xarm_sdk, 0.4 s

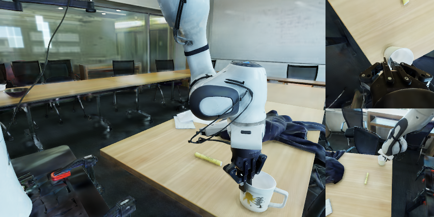R 555 -163 79, 15 -4 -99, 95 -27 15, 16. Camera 72 -384 451, 60 74 -29, 78 -63 1
arm.set_servo_cartesian([554.5, -163.1, 79.4, 171.3, 0.0, 74.0])
arm.set_gripper_position(150)

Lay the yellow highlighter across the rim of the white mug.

arm.set_servo_cartesian([555.4, -159.1, 103.3, 171.5, 0.0, 74.4])
arm.set_gripper_position(380)
